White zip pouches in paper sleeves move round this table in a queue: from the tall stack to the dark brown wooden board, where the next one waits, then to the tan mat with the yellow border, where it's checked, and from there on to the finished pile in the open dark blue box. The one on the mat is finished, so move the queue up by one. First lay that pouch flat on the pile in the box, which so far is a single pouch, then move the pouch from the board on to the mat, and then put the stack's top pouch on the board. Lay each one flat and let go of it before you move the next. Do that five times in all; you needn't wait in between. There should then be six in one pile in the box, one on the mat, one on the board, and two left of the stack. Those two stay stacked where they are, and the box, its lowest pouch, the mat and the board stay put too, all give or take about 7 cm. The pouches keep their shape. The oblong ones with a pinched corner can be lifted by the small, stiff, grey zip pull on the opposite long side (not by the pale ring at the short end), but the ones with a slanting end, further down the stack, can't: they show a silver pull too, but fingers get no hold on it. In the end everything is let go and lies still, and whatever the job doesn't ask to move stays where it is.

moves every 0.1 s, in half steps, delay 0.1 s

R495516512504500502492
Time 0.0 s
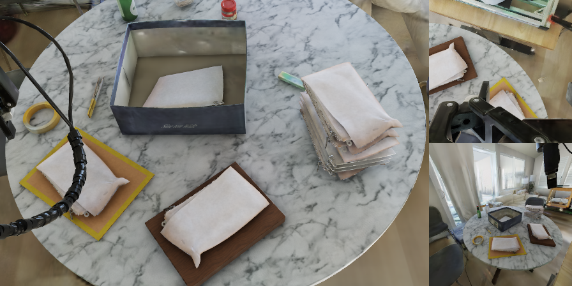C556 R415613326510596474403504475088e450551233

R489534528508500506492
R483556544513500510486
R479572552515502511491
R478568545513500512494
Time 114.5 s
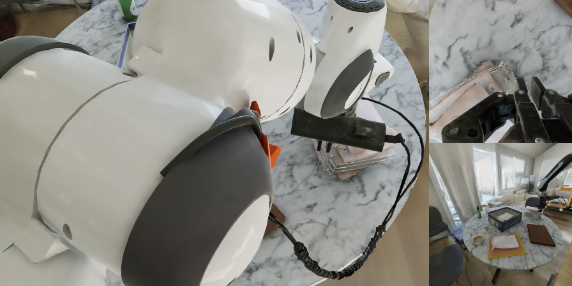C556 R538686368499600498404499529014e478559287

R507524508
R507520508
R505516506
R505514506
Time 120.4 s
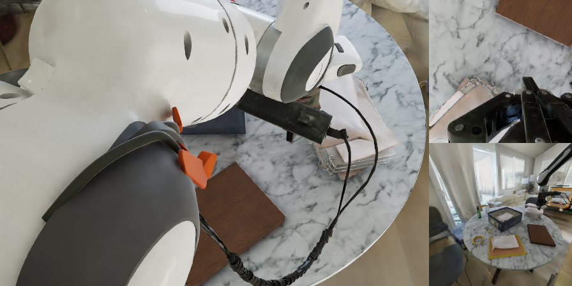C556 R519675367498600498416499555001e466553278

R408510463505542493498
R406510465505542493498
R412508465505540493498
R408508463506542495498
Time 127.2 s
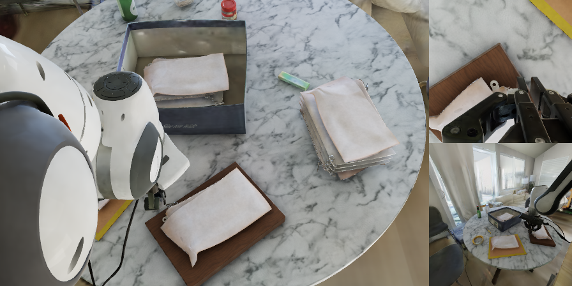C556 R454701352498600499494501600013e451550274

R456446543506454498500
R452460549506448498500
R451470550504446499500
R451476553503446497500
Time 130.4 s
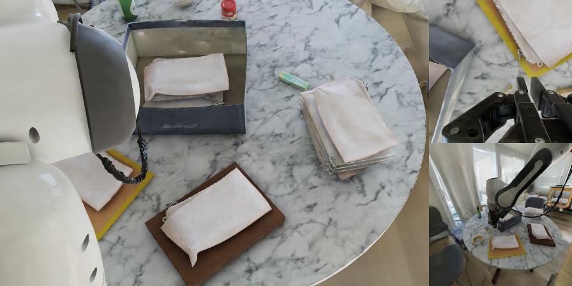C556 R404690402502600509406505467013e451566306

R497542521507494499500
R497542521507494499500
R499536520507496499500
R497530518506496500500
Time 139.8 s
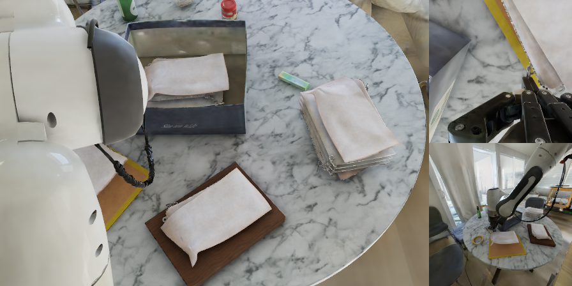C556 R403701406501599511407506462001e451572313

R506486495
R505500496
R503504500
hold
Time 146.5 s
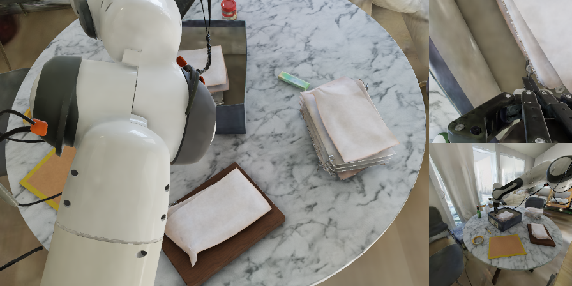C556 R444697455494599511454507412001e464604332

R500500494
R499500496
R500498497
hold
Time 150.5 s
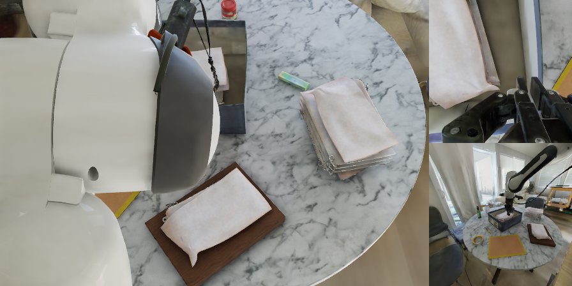C556 R450680406499600502478502403013e467562298

R507492404504490502500
R506492424507492502500
R509490421507492499500
R509490418507492499500
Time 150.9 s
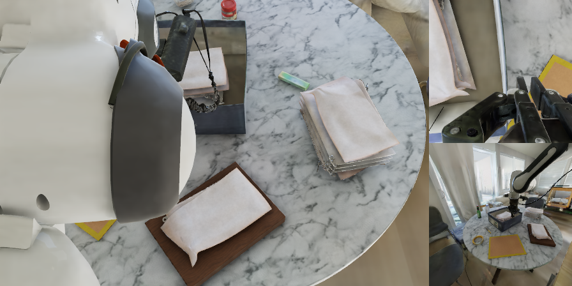C556 R451680394498600500483500401013e463557290

R511490409507490499500
R510490428507492499500
R514490424507492496500
R514492422507492496500
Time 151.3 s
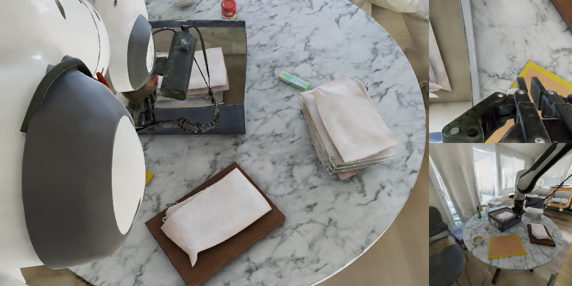C556 R452680381497600499489498401013e456552281

R515494413507490496500
R516492433509492495500
R518496432509492495500
R517502428510492497500
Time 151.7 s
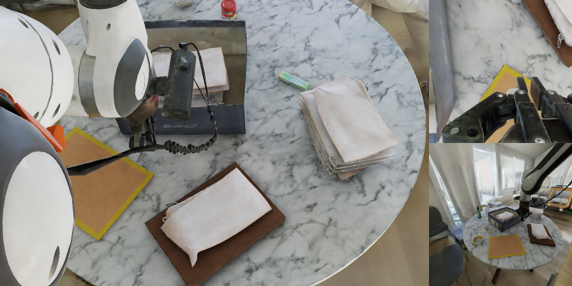C556 R453681369498600497495497400013e448550272

R514506424509490498500
R513504439510492497500
R511512454510494497500
R508518469510496497500
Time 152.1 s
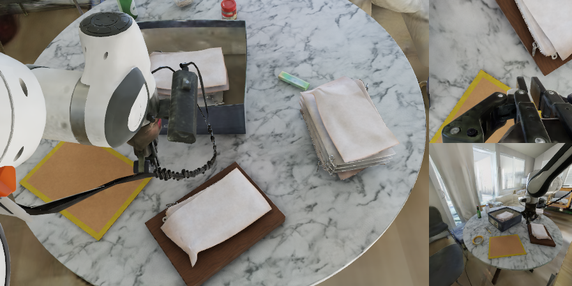C556 R455683358499600496500496400013e442549264

R505522478509498498500
R503522485510498499500
R502518493508498501500
R500514497508498501500
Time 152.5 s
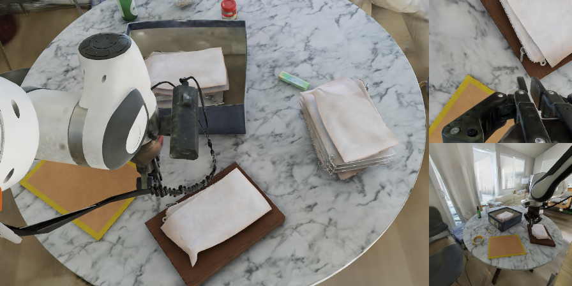C556 R456687352500600496502496400013e440549262

R500512500508500501500
R498512501508500501500
R497512503508500501500
R497512503510500502500
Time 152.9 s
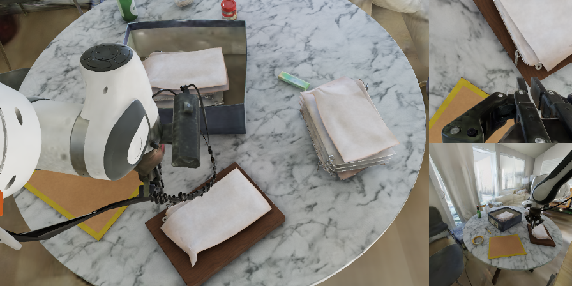C556 R456689350501600496503496400013e440549262

R497508508510500502500
R496504511508500503500
R496500514507500502500
R495500515507502502500
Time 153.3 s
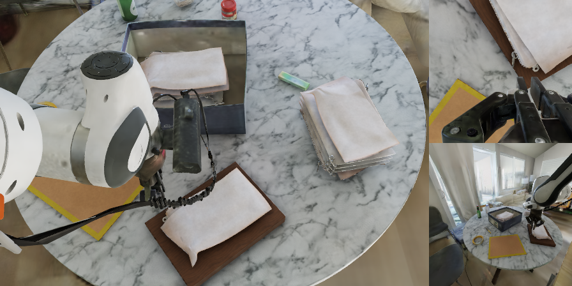C556 R456691349501600496504496400013e440549262

R495500515507502502500
R495500515507502502500
R495500512507502502500
R497500508
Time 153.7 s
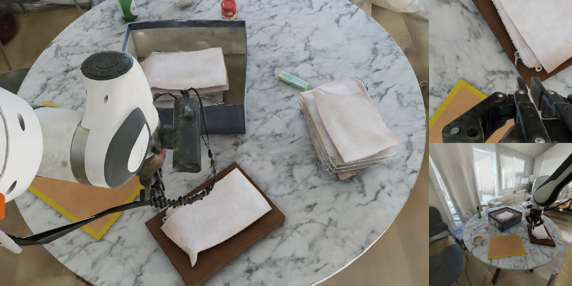C556 R456691350501600498503498400013e440549262

R498500504
hold
hold
hold
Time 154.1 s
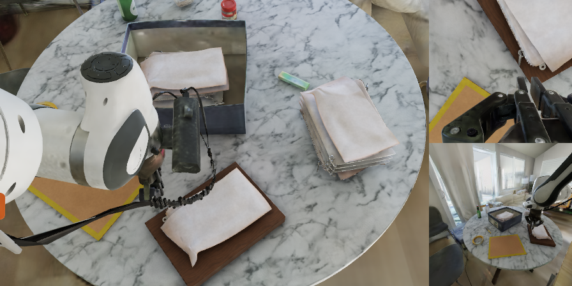C556 R456691351500600500503500400013e441549262

R500510500
R500522500
R500544500
R501558502
R501552502
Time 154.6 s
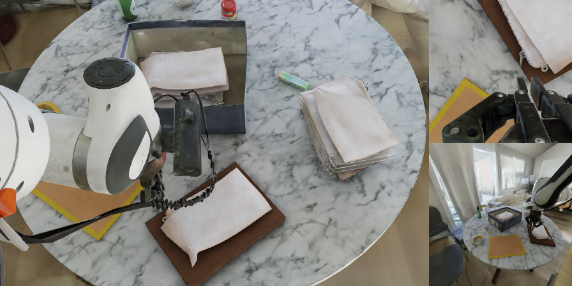C556 R456693350500600501503501400013e442549265

R501550502
R501542504
R501536504
R501530504
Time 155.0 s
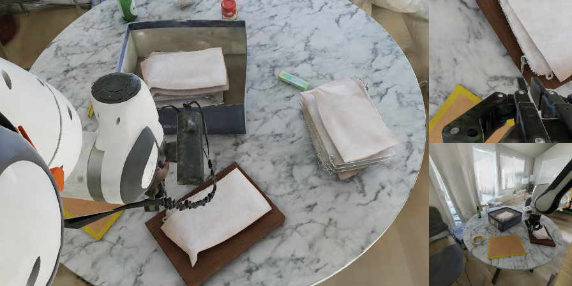C556 R456700350500600500504501400013e448550272

R501526504
R502518506
R502516506
R502516506
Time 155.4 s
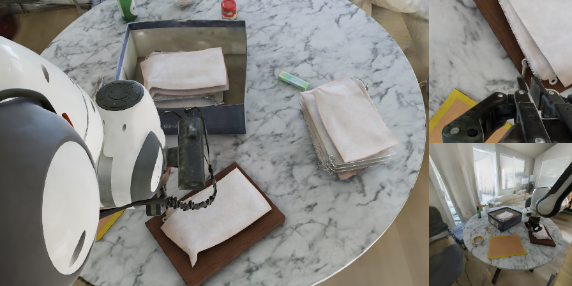C556 R456704350500600500504500400013e452551276

R502514506
R502516506
R504516507
R507512508
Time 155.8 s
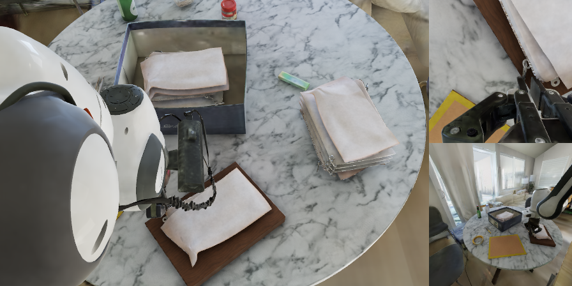C556 R455706350500600500504500400013e454551278

R507508508
R505502509
R505500509
R506500510
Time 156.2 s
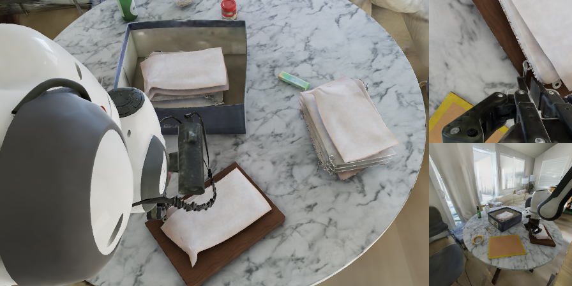C556 R455708350500600500504500400013e456552279

R506498510
R505500509
R502500506
hold
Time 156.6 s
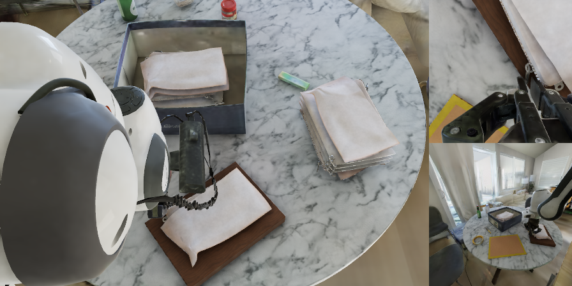C556 R456708351500600500503500400013e457552280

hold
hold
hold
hold
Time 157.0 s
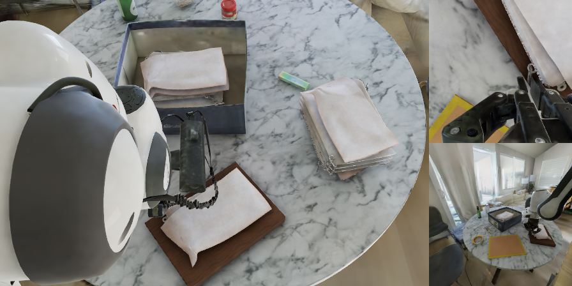C556 R456708351500600500503500400014e457552280

hold
R503498497
R503498497
R503498497
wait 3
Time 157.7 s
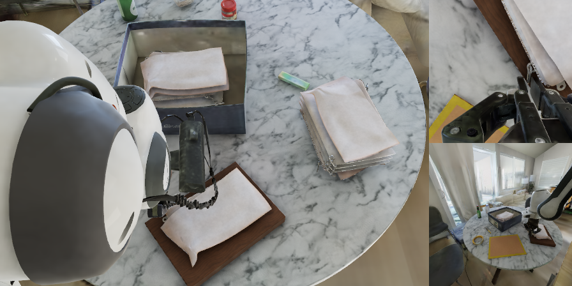C556 R456708351500600500503500400014e457552280

hold
R502498499500498500486
R502498499500498500486
R502498499500498500490
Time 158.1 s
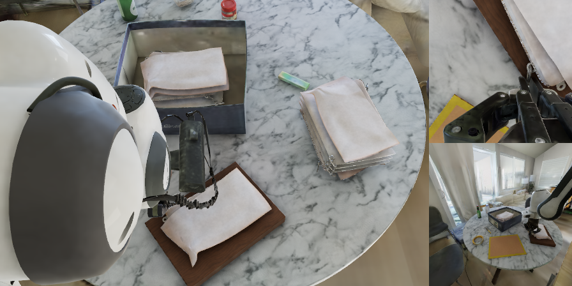C556 R456708351500600500503500400006e457552280

hold
hold
hold
hold
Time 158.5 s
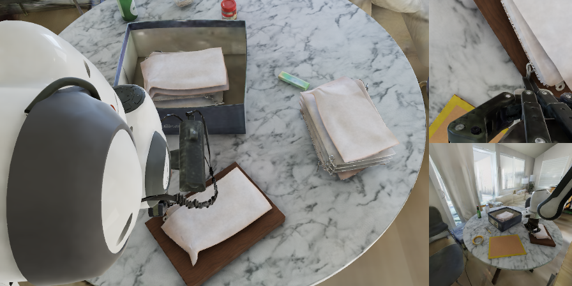C556 R456708351500600500503500400001e457552280

hold
hold
hold
R499490498
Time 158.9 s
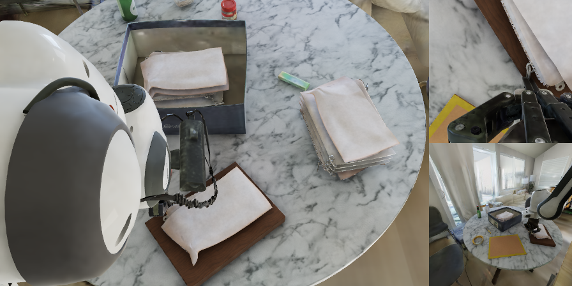C556 R456708351500600500504500400001e457552280

R500478500
R502454499
R503434500
R504414502
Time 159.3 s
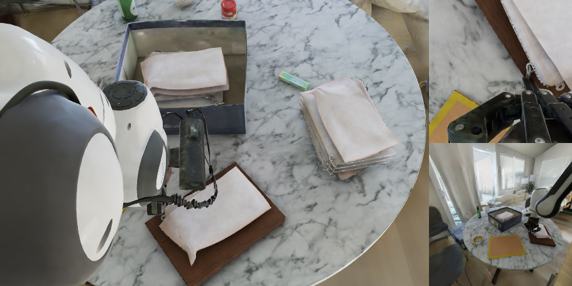C556 R455705351498600499503499400001e453551277

R504402502
R500424503
R501450502
R502476499
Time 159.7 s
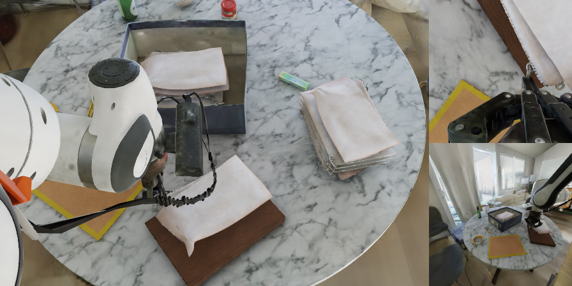C556 R456693351500600499503499400001e443550266

R502494499
hold
hold
hold
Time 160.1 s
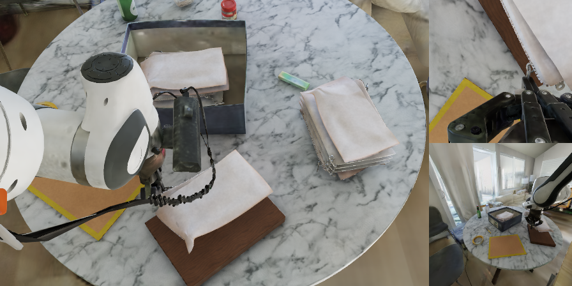C556 R456691351501600500504500400001e440549263

hold
R497502500
hold
hold
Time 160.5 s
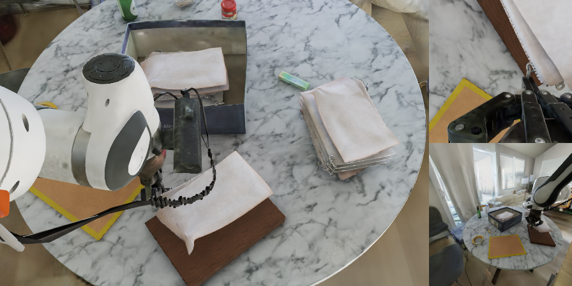C556 R456691350500600500504500400001e441549263

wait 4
R494492511500506500499
R484484519500512500499
R468478536500522500499
R452474549500530500499
